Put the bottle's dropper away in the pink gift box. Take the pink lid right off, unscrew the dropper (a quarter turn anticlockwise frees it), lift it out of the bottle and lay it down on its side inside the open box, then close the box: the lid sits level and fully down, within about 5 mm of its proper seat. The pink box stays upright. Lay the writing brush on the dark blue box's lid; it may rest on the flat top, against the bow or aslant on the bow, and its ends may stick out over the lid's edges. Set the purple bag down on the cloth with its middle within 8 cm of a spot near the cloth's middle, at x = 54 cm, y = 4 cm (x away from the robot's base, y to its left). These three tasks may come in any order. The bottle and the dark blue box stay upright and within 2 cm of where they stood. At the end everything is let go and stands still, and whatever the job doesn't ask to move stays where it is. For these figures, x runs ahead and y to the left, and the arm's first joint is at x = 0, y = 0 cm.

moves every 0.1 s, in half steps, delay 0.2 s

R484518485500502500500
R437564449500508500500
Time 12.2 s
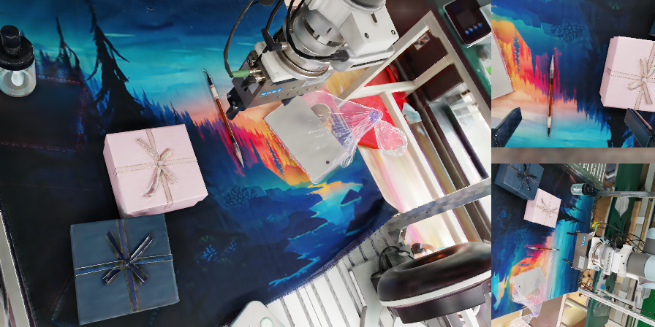C555 R565634350500600500587500548112

R378622413500514500500
R337656403500518500500
R336650421500518500500
R378608453501514498500
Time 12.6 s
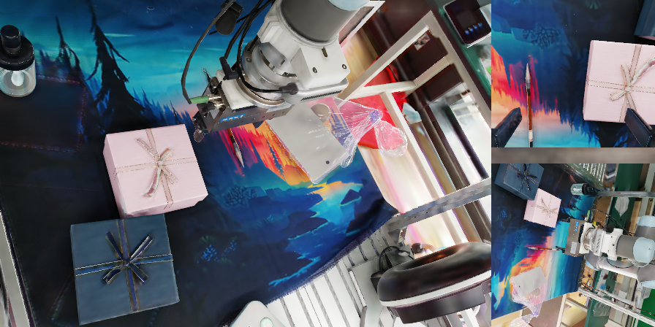C555 R547652337500600500591500542112

R440552482501506498500
R485512497
R500500500
hold
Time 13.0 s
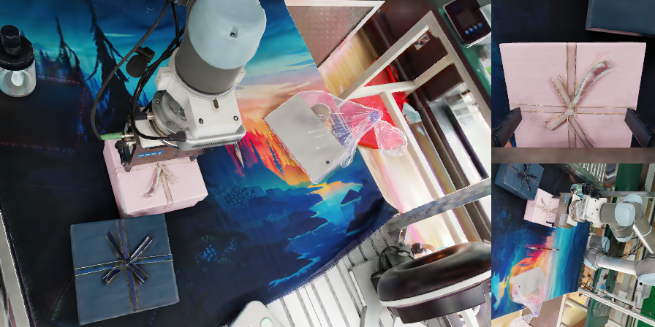C555 R532665331500600500593500537112

hold
R500502500500500500460
R500504500500500500460
R500504500500500500460
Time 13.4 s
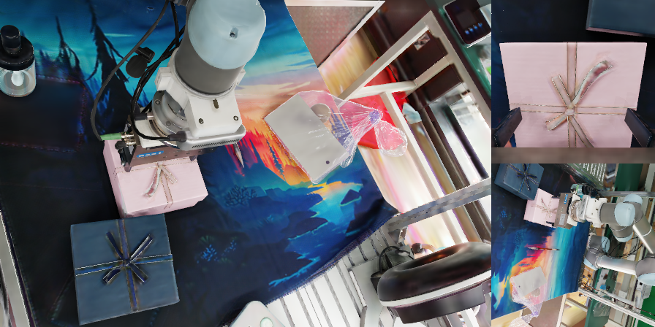C555 R532665331500600500593499537097

R502506501500500500478
R502506501500500500491
R502508501
R500506500
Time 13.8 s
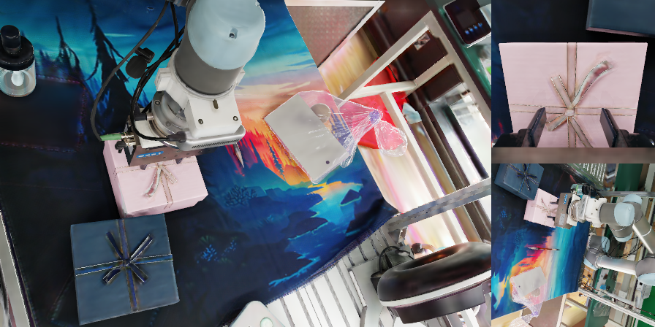C555 R532666331500600500593500537057

R500506500
R500506500
R500506500
R500506500
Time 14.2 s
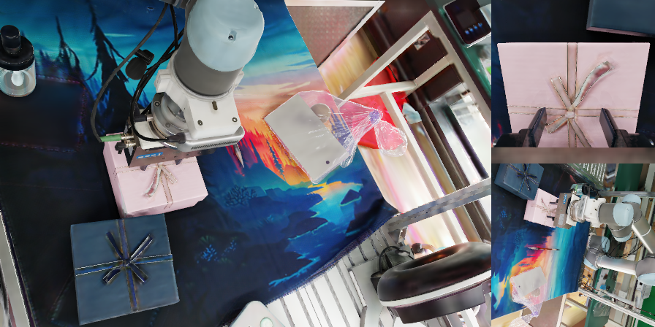C555 R532667331500600500593500537057

R500506500
R502506501
R502506501
R500506500
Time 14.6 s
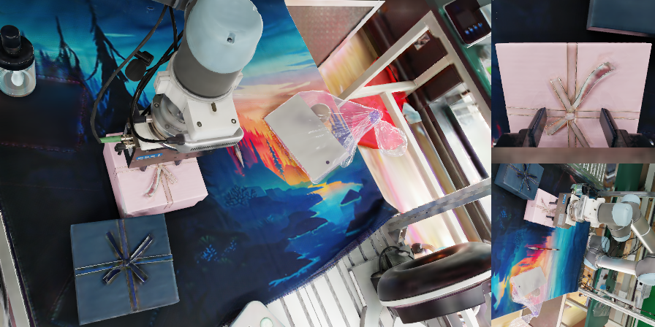C555 R532668331500600500593500537057

R500506500
R500506500
R500506500
R500500500
